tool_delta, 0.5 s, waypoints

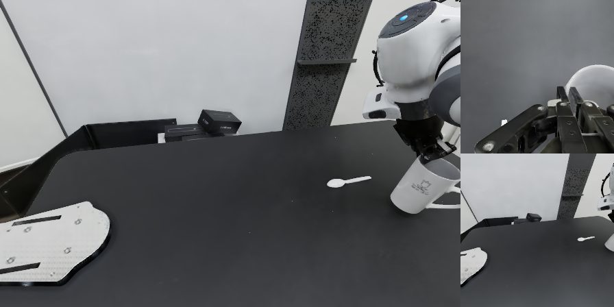R 461 321 413, 59 80 8, 20 -5 -98, 8. Camera 463, 1 61 79, 100 -2 0

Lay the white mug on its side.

R508500476503449497492
